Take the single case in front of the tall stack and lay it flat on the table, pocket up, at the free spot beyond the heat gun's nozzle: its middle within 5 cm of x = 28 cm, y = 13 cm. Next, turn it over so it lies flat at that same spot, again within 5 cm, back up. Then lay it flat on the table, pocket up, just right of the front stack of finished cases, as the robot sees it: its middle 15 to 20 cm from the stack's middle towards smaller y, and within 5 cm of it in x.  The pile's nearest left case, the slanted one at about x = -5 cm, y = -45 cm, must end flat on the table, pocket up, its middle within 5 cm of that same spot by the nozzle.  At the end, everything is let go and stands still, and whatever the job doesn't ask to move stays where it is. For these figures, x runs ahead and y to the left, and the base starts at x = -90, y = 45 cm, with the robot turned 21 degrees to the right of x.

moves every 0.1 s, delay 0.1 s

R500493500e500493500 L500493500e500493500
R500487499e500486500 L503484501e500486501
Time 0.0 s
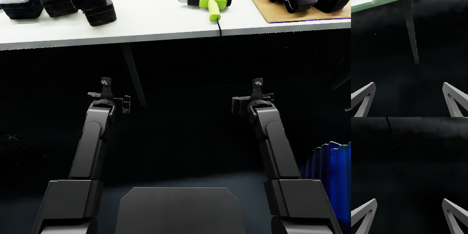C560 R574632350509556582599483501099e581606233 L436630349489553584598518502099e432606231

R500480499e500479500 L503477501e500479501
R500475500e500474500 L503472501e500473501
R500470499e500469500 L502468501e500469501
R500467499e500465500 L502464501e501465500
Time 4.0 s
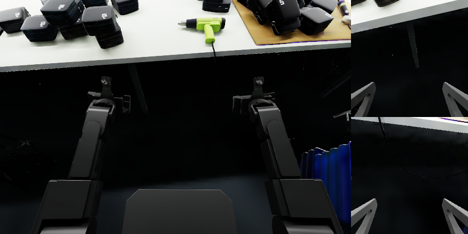C561 R573630347510556582599483500099e579605230 L434629347490553584598517501099e429605229

R500485501e499484500 L500485500e501484500
R500488501e499487500 L500488500e501487500
R500491501e499490500 L500491501e501490500
R500494501 L500493501
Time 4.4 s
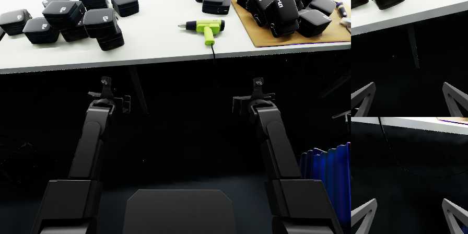C560 R574631348511556582599483499099e578606232 L435629350491553584598517500099e429606232

R500495502 L500496501
R500496502 L500498501
R500496502 L500498501
R500496502 L500497501
R500496502 L500497500
R500497501 L500498500
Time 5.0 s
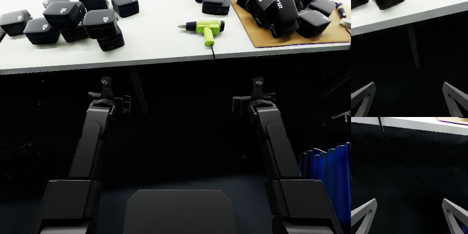C561 R575629350510556582599483499099e581604233 L437627350490553584598517501099e431604233

R500497501
R500498501
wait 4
R498486492499493499488 L512492495500507503493
R497474483497486498488 L523485490500514506493
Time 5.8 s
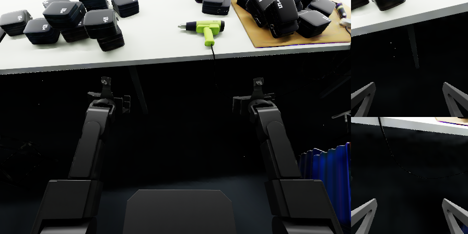C561 R574629349508557582599484502096e582604232 L438627350491553584598518499098e431604233

R504473486501489497494 L518483492501511505500
R507470487501489495488 L514485489500511506493
R497470482498485497488 L520484487499515508493
R502472486501489496494 L516486489500512506500
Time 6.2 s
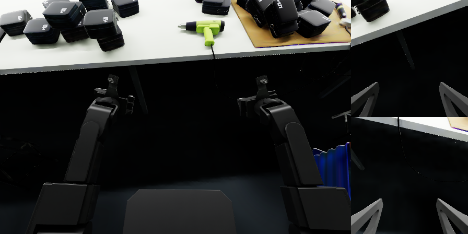C561 R572621343494560580596483520078e590601229 L446621348502553585596523483087e428603231

R504473486500489496488 L516485489501511506493
R497471481498484497488 L522485486500515507493
R504474486500489496493 L518487488500512506500
R505472486500490496488 L516486489500511506493
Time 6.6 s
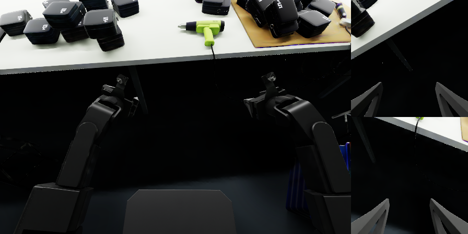C561 R571611337482562576590479538061e600596227 L454616344512553584590530468078e423601231

R497471480498485498488 L524484486499516507493
R502474486500489496494 L518485490501512505500
R506474487500490495488 L516483492502512505493
R497471481498485497488 L523483487500516507493
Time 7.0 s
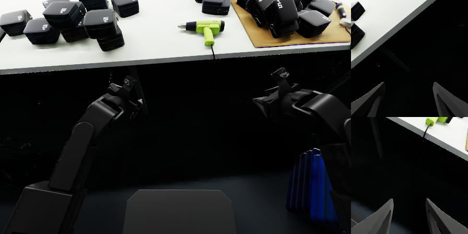C561 R571603331471565570582479553046e610590226 L461613340521556580581536454069e419599232

R501474487500489496494 L517482492501512505500
R503472488501489495488 L517477495502511505493
R497469483499484497488 L524480490500515506493
R502472489501488496494 L519482492502512504500
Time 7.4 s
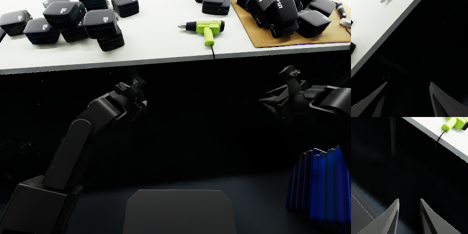C561 R569595324460568561570480568028e618583226 L470608336531559575570540440058e416597235

R502473489500489495489 L517481493502512505493
R495472481498484497488 L523482488500516508493
R500475488501488495493 L517481493502512506500
R501476487499489495488 L517480493502512504493
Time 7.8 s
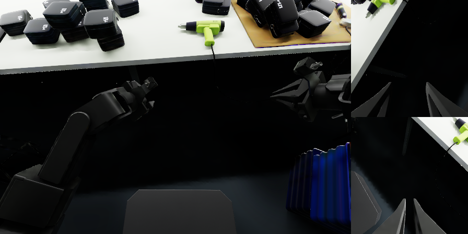C561 R569585318453570553557478579012e627573228 L478602333539561569555544429049e413595241

R492474478496484497488 L522485486499515507492
R498478486499488495500 L516484492502511506500
R501490495501495497500 L518481492502513505493
R497501496 L523484486500517507493
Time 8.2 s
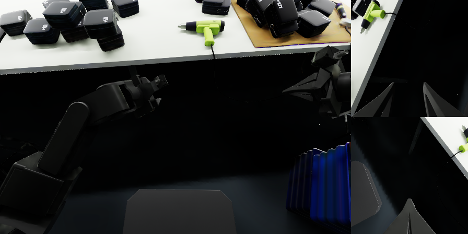C561 R569576314448573545544478587000e634563231 L486597329546564562541547421040e413593248

R497503496 L516484493502511505500
R497503496 L513485494502509504493
R497502496 L517489488499512505493
R498501497 L519485491501512505500
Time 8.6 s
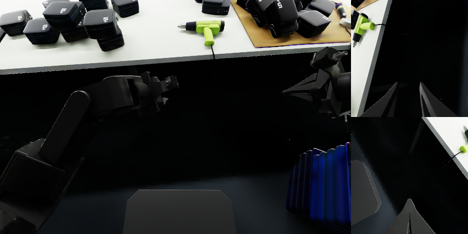C561 R569576314448573544543478587000e634563231 L493593325551568553524548416029e413590256

R499500498 L511487497502507503500
R499500498 L511492492500507502493
R499499498 L513493491500508502493
L513491494501507502500
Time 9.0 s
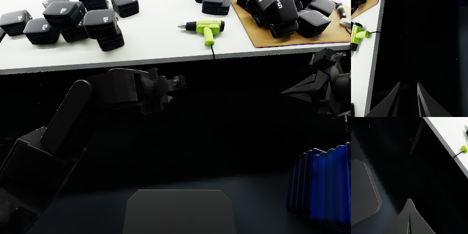C561 R568577313448574543543478588000e634563231 L497589324552570549514550414022e413588262

L512492494500506502500
L512493493500506501500
L511493494500506501500
L510494494500506501500
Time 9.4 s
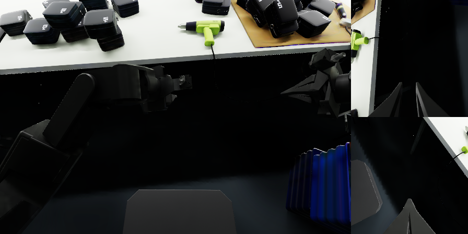C561 R568577313448574543542479588000e634563231 L500587323554571546508550414020e414586266

L510494495500505501500e497488514
L507496495499504501500e496489512
L501499497500503502500
L498501498
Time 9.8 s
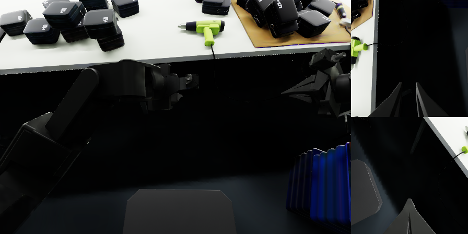C561 R568577313448574543542478588000e634563231 L504585321556571543503550414020e415584270

L497502498
L497502498
L497502498
L497501499
L498500499
hold
